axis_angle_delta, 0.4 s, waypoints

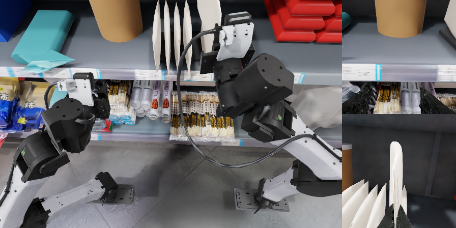R 249 -44 615, 98 14 16, 14 -99 6, 2. L 209 269 452, 98 0 -18, 0 -100 0, 50. Camera -148 39 915, 51 3 -86, 4 -100 -1

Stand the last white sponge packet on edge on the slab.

right position: 3.0 2.3 -0.5; rotation: 0.83 -0.20 -0.53 1.8; gripper: 0.0
left position: 0.0 0.0 0.0; gripper: 5.0
